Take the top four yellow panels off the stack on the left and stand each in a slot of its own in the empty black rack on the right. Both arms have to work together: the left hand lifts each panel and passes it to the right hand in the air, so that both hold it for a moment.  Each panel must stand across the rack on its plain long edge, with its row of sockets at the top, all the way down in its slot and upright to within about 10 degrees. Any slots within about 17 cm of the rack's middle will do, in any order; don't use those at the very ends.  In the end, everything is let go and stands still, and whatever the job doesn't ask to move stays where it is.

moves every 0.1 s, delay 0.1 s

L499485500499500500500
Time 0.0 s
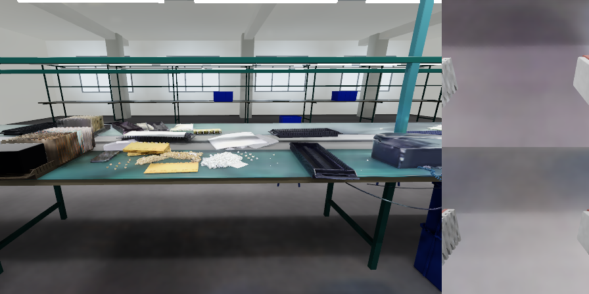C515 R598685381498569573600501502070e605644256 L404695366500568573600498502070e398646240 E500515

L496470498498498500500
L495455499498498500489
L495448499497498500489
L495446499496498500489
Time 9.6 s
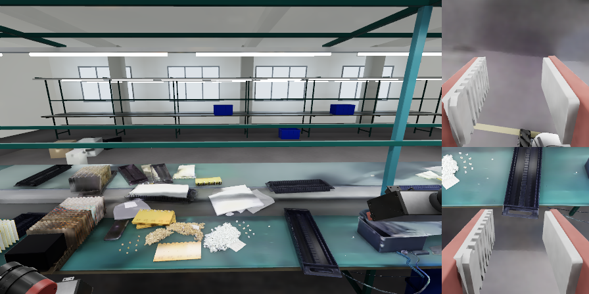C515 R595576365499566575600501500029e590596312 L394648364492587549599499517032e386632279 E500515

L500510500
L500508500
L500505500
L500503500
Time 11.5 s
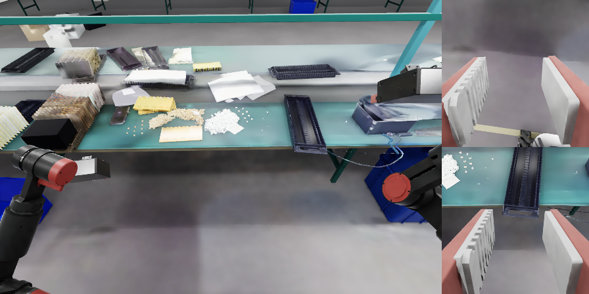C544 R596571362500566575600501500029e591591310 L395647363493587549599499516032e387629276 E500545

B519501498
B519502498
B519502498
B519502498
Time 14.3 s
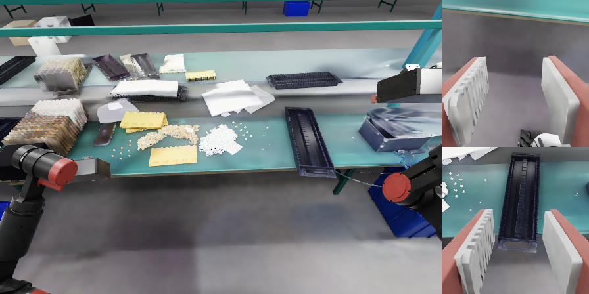C545 R596569361499566575600501501029e592588309 L396644360492587549599499517032e388626273 E500545

B519503498
B519502498
B519502498
B519502498
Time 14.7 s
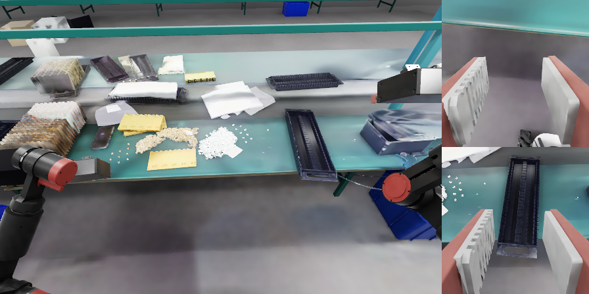C545 R594569359499566575600501501029e589589307 L394644357492587549599499517032e386626270 E500545

B519502498
B519502498
B519502497
B519503498
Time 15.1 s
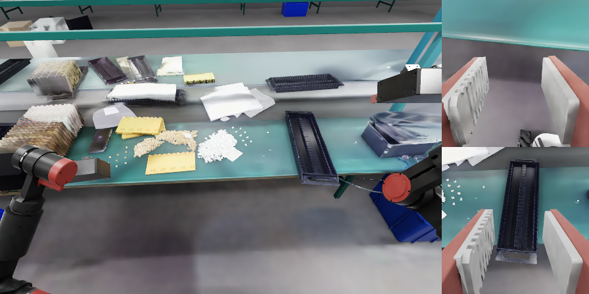C544 R596570364499566575600501501029e591590312 L395645363492587549599499517032e387628276 E500545

B519503498
B519503498
B519502498
B519502498
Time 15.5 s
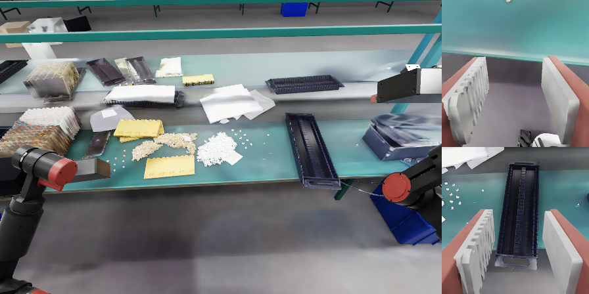C546 R597571358500566575600501500029e592591306 L397646358493587549599499516032e388628271 E500545

B519502498
B519502498
B519502498
B519502498
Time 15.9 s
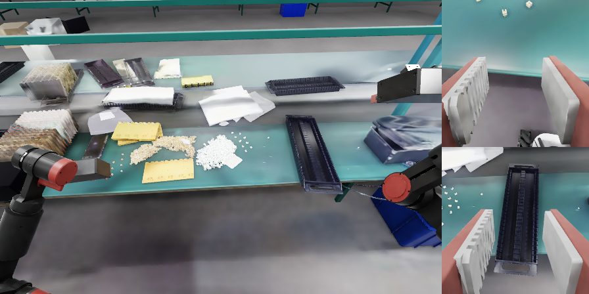C546 R598571360499566575600501501029e594591308 L398646358492587549599499517032e390628271 E500545

B519503498
B519503497
B519503497
B519502498
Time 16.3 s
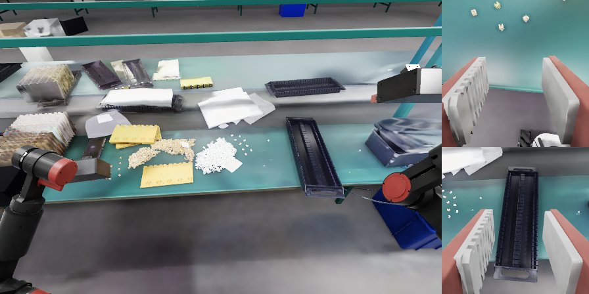C544 R596570362499566575600501501029e592589310 L396645360492587549599499517032e388627273 E500545

B519502498
B519502498
B519502498
B519502498
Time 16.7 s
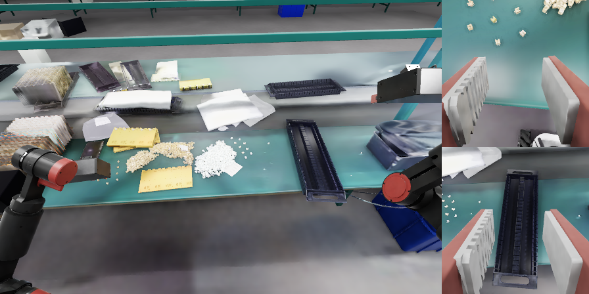C545 R597569362499566575600501501029e592589310 L396644360492587549599499517032e389627273 E500545

B519502498
B519502498
B519502498
B519503497
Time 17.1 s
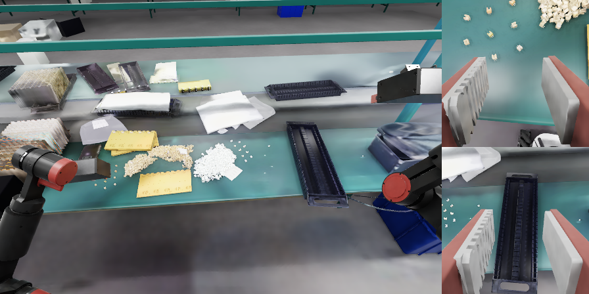C545 R596571363499566575600501501029e591591311 L395646361492587549599499517032e388628274 E500545

B519503497
B519503498
B519502498
B519502498
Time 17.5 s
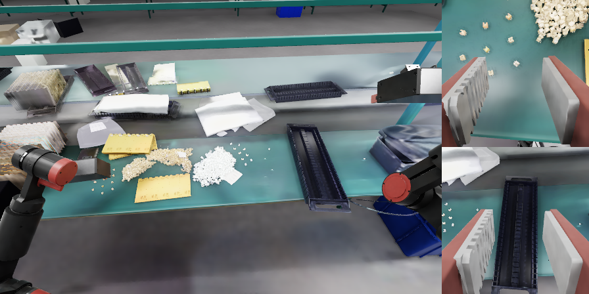C545 R597570362499566575600501501029e593590309 L397645360492587549599499517032e389627273 E500545

B519502498
B519502498
B519502498
B518502498
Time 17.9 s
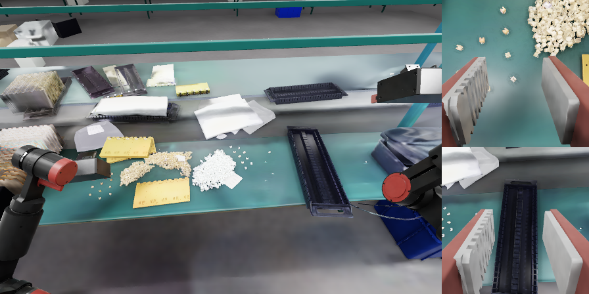C545 R596570362499566575600501500029e591589310 L395645361492587549599499516032e387627274 E500545

B518502498
B519502498
B519502498
B519502498
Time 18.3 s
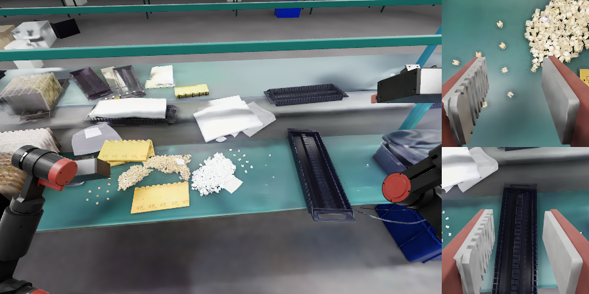C544 R594571362499566575600501501029e590591310 L394647361492587549599499517032e386629274 E500545

B519502498
B519502497
B519502498
B519502498
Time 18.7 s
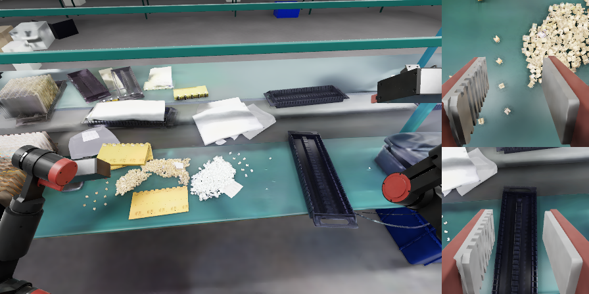C544 R598567363499566575600501500029e593587311 L397642363493587549599499516032e389625276 E500545

B519502498
B519502498
B519502498
B519502498
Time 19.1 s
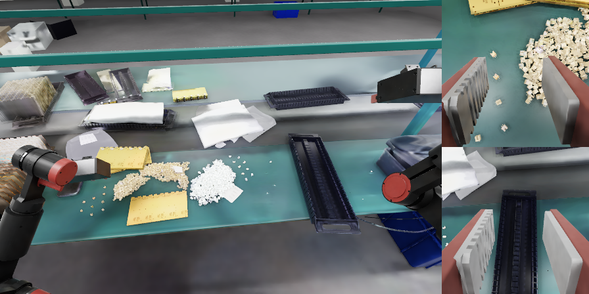C545 R592569365499566575600501500029e587589312 L392644364492587549599499516032e383626277 E500545

B519502497
B519502498
B519502498
B519502498
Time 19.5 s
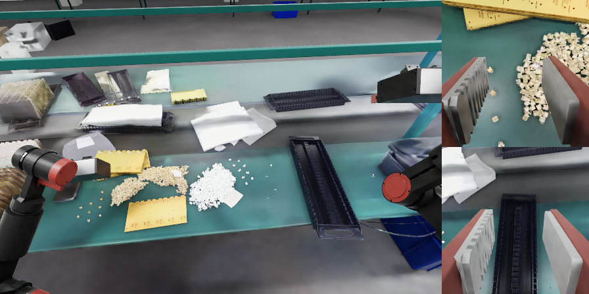C545 R595572362499566575600501501029e590591309 L394647360492587549599499517032e387629273 E500545

B519502498
B519501498
B519501498
B519501498
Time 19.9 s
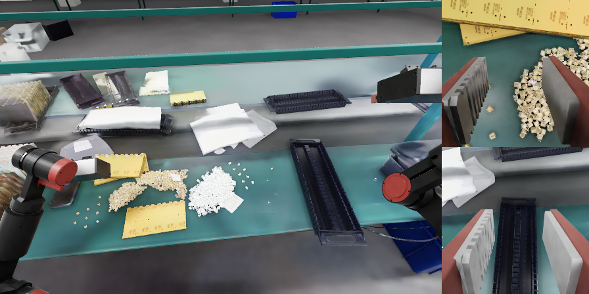C545 R596570361499566575600501501029e592589309 L396645359492587549599499517032e388627272 E500545

B519501497
B519501497
B519501498
B519501498
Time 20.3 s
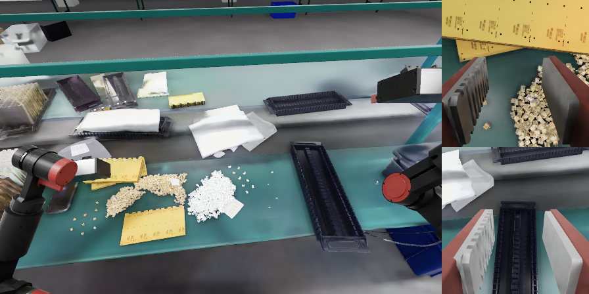C544 R596569362499566575600501501029e591588310 L395644360492587549599499517032e388626273 E500545

B519501498
B519501498
B519501498
B519500498
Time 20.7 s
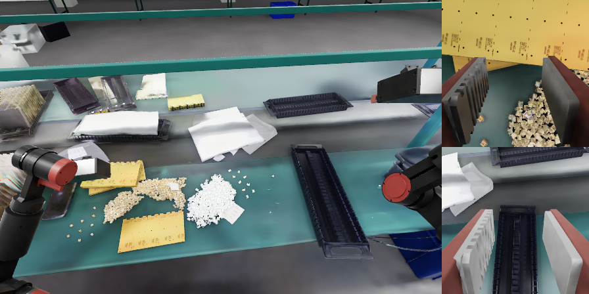C545 R597569361499566575600501501029e593589308 L397644359492587549599499517032e389627272 E500545

B519500498
B519500498
B519500498
B519500498
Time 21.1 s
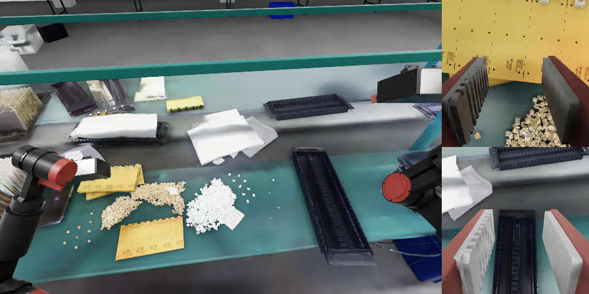C545 R598569362499566575600501501029e594589310 L398644360492587549599499517032e390627273 E500545

B519500498
B519500498
B519500497
B519500497
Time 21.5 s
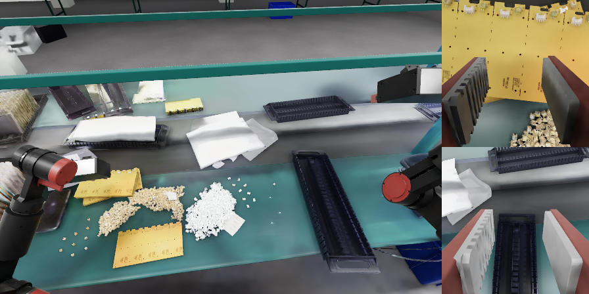C545 R596569363499566575600501501029e591589310 L395644361492587549599499517032e388626274 E500545

B519501498
B519501498
B519501498
B519500498
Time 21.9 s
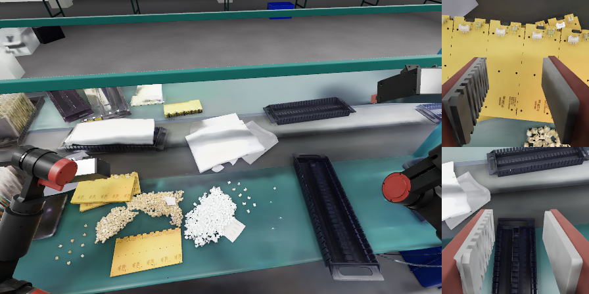C545 R597570360499566575600501501029e592590308 L396645358492587549599499517032e389628271 E500545

B514500498
B509499499
B505499499
hold
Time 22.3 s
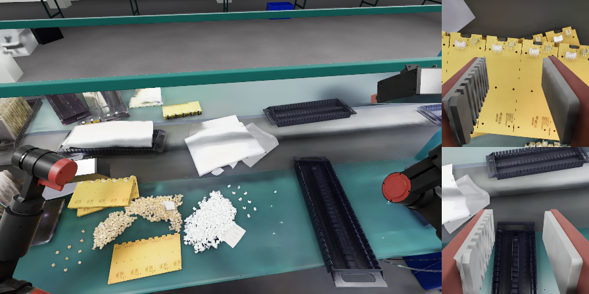C545 R596570361498566575600501502029e592589309 L396645357492587549598499518032e389627270 E500545

hold
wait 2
L497500502500499501500e502499502
L489501508498498502500e507497508
L480503514496497503500e513494516
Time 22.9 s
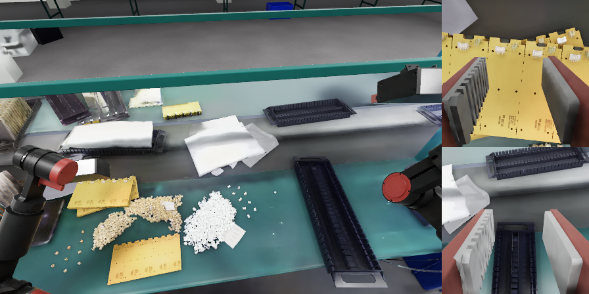C545 R596570361498566575600501502029e592589308 L394646358490587548598501519032e390627271 E500545

L475505517493496503500e519490522
L476509516490497502500e524486527
L483512513488499500500e526483529
L492515508486502498500e528480529
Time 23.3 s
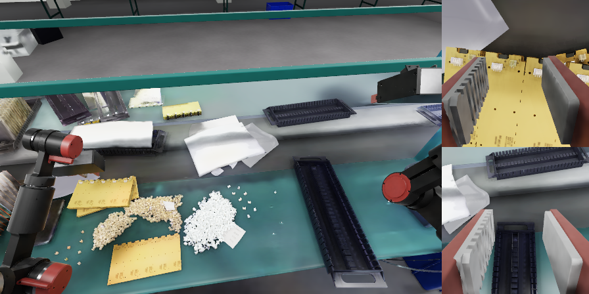C545 R596570361498566575600501502029e592589308 L384650364485592536597508522032e397622280 E500545

L503516504485505496500e528478527
L514515500486506495500e526478524
L519513498488507494500e523480519
L519509498491507495500e517484514
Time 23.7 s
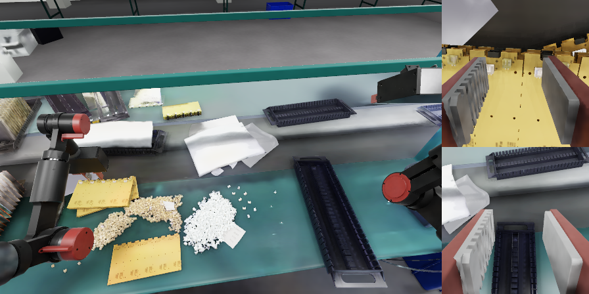C545 R596570361498566575600501502029e592589308 L385657365492598517599506512032e408614291 E500545

L514504499495505497500e510490508
L506501500e504496503
hold
hold
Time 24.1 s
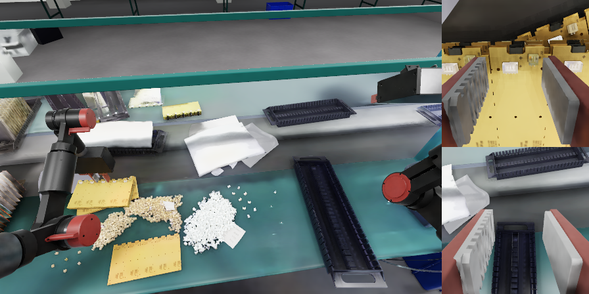C545 R596570361498566575600501502029e592589308 L390659364496599511600503506032e412610294 E500545

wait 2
L500501500
L501502500
L502503500
L502503501501500499500
hold
L500502500
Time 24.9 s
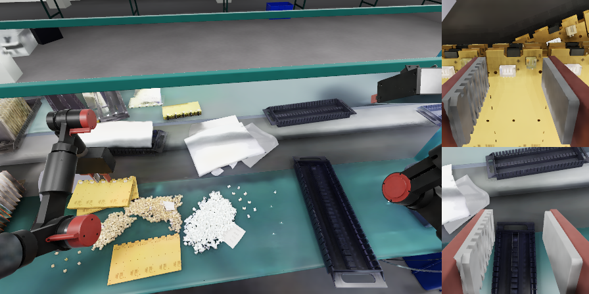C545 R596570361498566575600501502029e592589308 L390659365497599511600503506032e412610294 E500545

L500503500
L500503500
L500503500
L500503501
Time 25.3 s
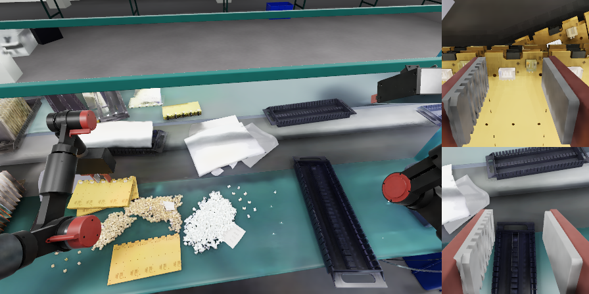C545 R596570361498566575600501502029e592589308 L390660365497599512600502506032e412611293 E500545

L500503500
L500502500500500500468
L501501500500500500468
L501500500500500500478
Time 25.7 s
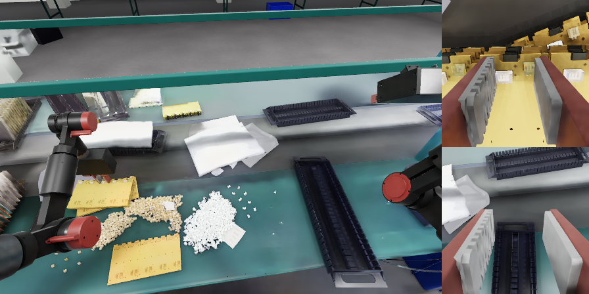C545 R596570361498566575600501502029e592589308 L390661365497599512600502506022e412611293 E500545

L500499500500500500479
L500500500500500500479
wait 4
L500492499505500500490
L500484499511500501490
L501479496515500501490
L501476494517500501490
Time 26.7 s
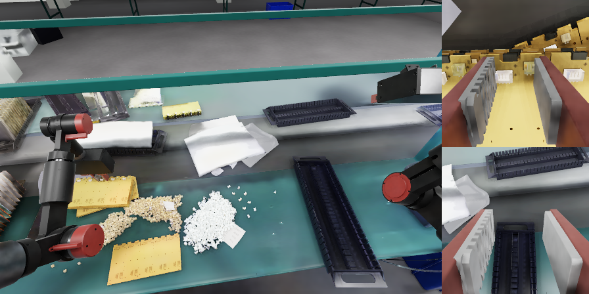C545 R596570361498566575600501502029e592589308 L390657365496597523600502507022e415615289 E500545

L507472492518502501490
L512468491518505501490
L518469491515506500490
L521471491512507499490
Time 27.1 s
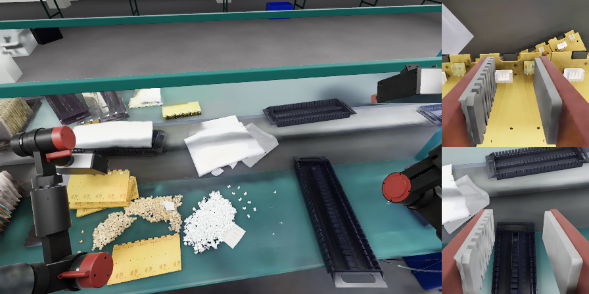C545 R596570361498566575600501502029e592589308 L394644362497588548600502502022e421623279 E500545

L513484495506504500490
L503497499
hold
hold
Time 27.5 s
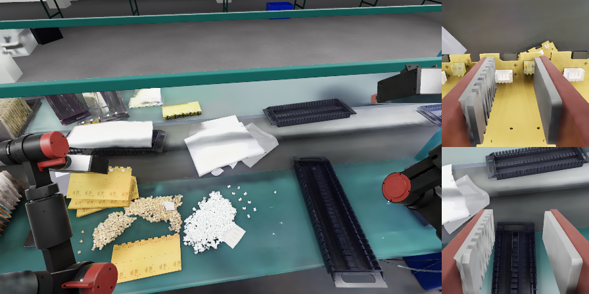C545 R596570361498566575600501502029e592589308 L398638360499584555600503497022e424624276 E500545

hold
L505499502501502500490e501501498
L519497507503505500490e502502496
L539494512505510501490e503504493
L558491515507515501490e504505491
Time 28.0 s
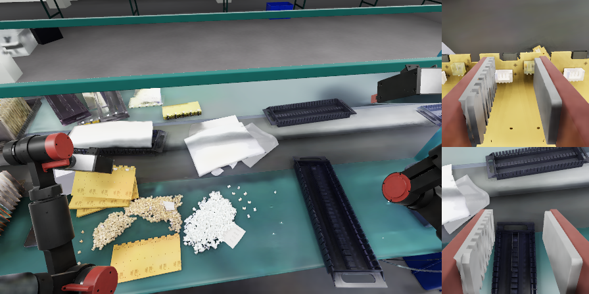C545 R596570361498566575600501502029e592589308 L404637362502582557600504492022e424625275 E500545

L575490513509518500490e506506489
L589489506509521498490e508506486
L599488497509523496490e508506486
L603486487509523495490e508506485
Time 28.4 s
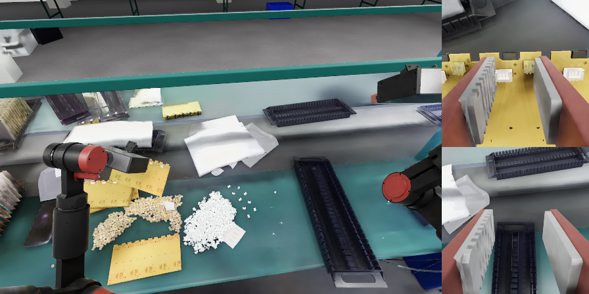C545 R596570361498566575600501502029e592589308 L438632367520574564593505465022e427627270 E500545

L602486476508522494490e509505485
L593486469506520493490e508504486
L577487467504517493490e507503489
L557489472503513494490e506502491
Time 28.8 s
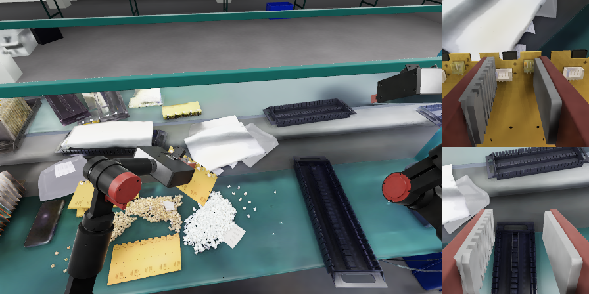C545 R596570361498566575600501502029e592589308 L479627357546564561579502438022e430630264 E500545

L534493482502508496490e503501494
L512498493501503499490e501500497
L502500499
hold
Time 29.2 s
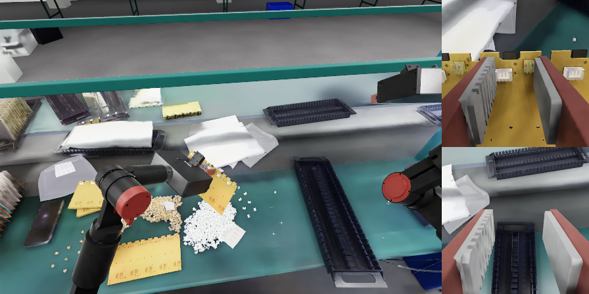C545 R596570361498566575600501502029e592589308 L492624350555560558572501431022e432630262 E500545

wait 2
R494502502499498500500e498501499
R479511510497492500500e494505498
R457523517494485500500e489510495
R434535520491479501500e484514492
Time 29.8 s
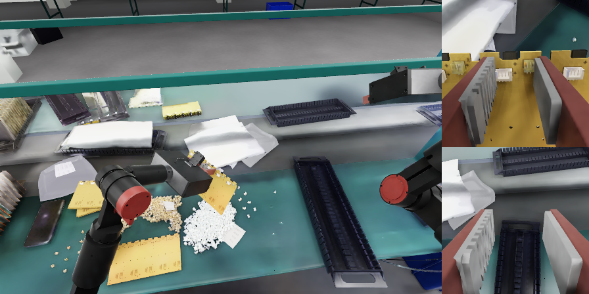C545 R590573364493569572600501510029e590591308 L492624350555560558572501431022e432630262 E500545

R415545516488474504500e480516490
R401554506485471508500e478517488
R393558493483471512500e477518486
R391558478481473515500e477518484
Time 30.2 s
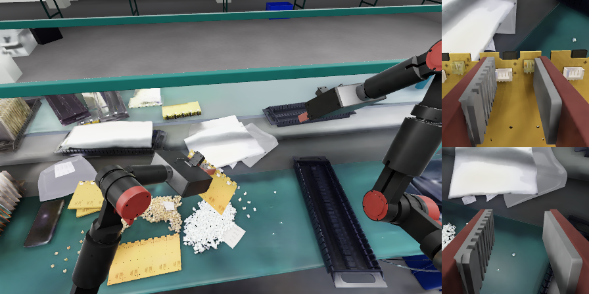C545 R553593368462579549588514546029e582598303 L492624350555560558572501431022e432630262 E500545

R397552466480477517500e478517483
R409543460480482517500e480515484
R426533460481487515500e483512486
R446522467485491511500e487508489
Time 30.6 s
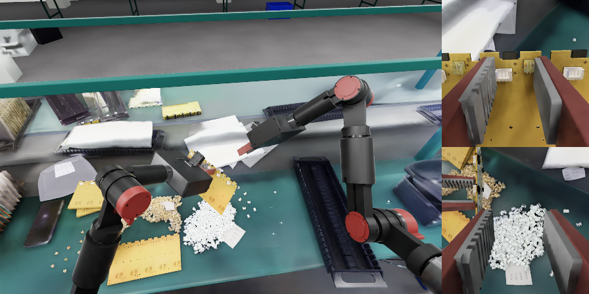C545 R512614354434574510563548561029e574605297 L492624350555560558572501431022e432630262 E500545

R469512480491495507500e492504494
R488504493496498503500e497501497
R498500499
hold
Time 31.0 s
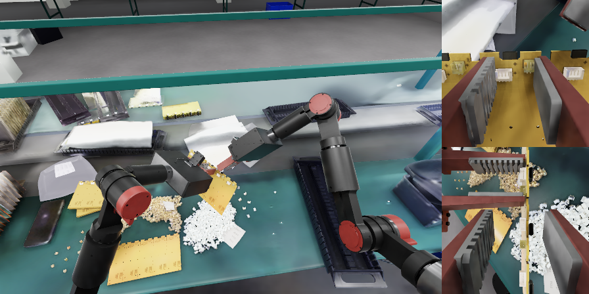C545 R500619347428569496555561558029e571607294 L492624350555560558572501431022e432630262 E500545

hold
hold
L502492502
L504485505
L505484507
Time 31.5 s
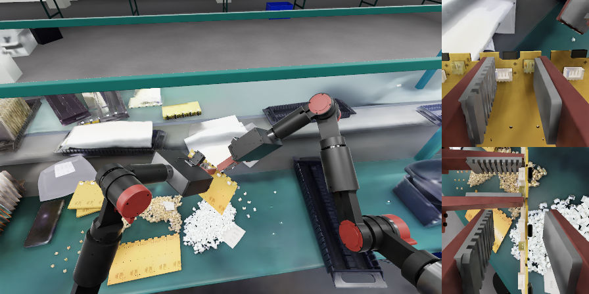C545 R500619347428569496555561558029e571607294 L492623351555560558572501431022e433629263 E500545

L506486506
L504492503
L501497501
hold
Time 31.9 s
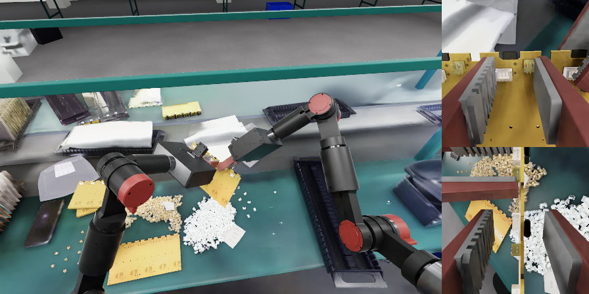C545 R500619347428569496555561558029e571607294 L494618353555560558572501431022e435627267 E500545

hold
R500500500500500500471
R500500500500500500471
R500500500500500500481
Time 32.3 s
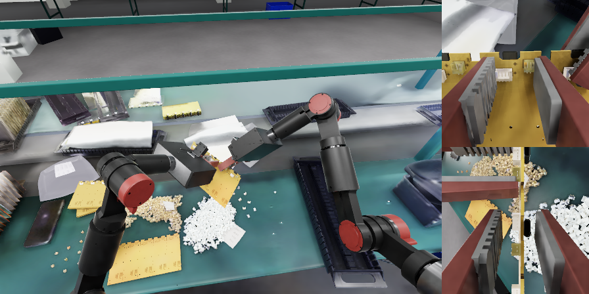C545 R500619347428569496555561558013e571607294 L494618353555560558572501431022e435627267 E500545

R499499500500500500493
R500500500500500500494
R500500500501500500494
R500500500500501500494
hold
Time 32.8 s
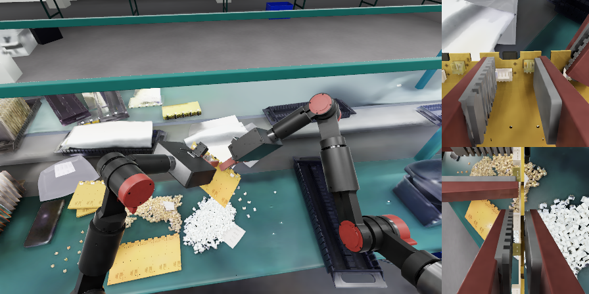C545 R500619347428569497555561558006e571607294 L494618353555560558572501430022e435627267 E500545

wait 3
L500500500500500500514
L500500500500500500510
L500499500500500500507
hold
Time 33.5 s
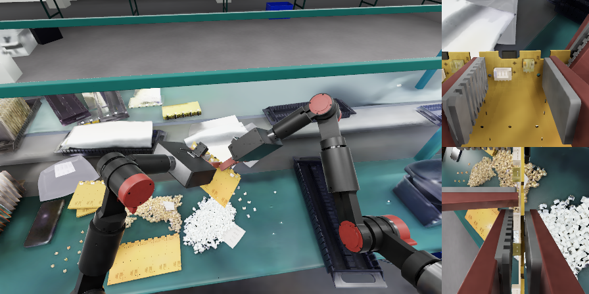C545 R500619347427569497555561558006e571607294 L494618353555560558572501431032e435627267 E500545

hold
hold
L493491493
L486483486
L491489491
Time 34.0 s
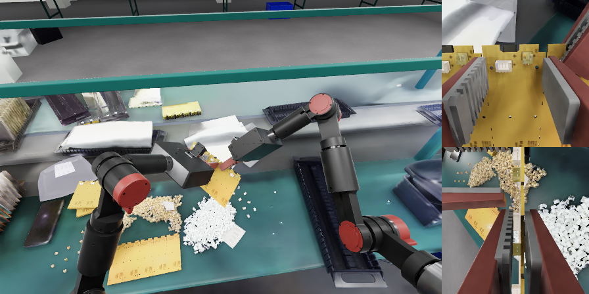C545 R500619347427569497555561557006e571607294 L492616351555560558572500431032e435627267 E500545

L498497498
hold
hold
R505500501501499500495e503501500
R519503503504498500495e513505500
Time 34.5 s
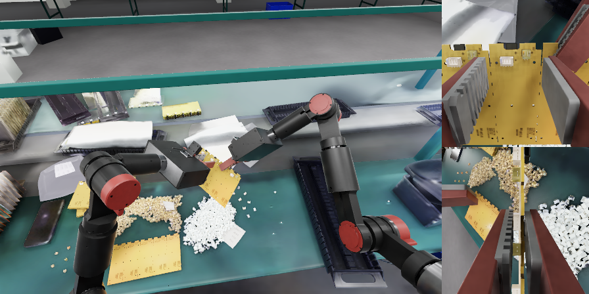C545 R500619347427569497555560558006e572608294 L490614349555560558572500431032e435626268 E500545

R539508506507497501495e527512499
R558513507509495501495e541516497
R574516503512494499495e551518493
R585517497515492497495e560519487
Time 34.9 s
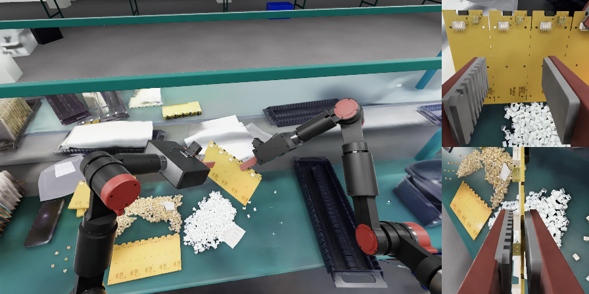C545 R519622349427568501550553569006e584612292 L490614349555560558572500431032e435626268 E500545

R591517488516490496495e566517481
R594516477517488494495e570514474
R593515467517485491495e571509468
R587513459516483489495e568502464
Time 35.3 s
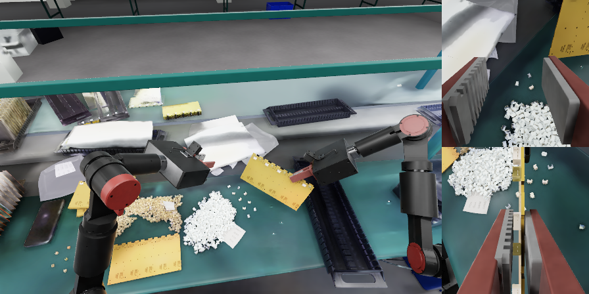C545 R557629342431572506539529587006e611619284 L490614349555560558572500431032e435626268 E500545

R579509454514482488495e563497461
R570506451511482488495e557491462
R558503453508482489495e548488464
R546501459506484490495e538487470
